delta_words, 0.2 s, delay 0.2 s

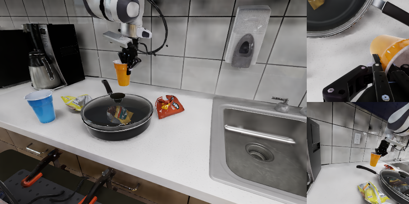R -119 211 711, -14 98 11, -79 -18 58, 3. Camera 370, 1 46 89, 100 -1 0

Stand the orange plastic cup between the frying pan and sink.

R up 4 near 3 ccw 1 close 3
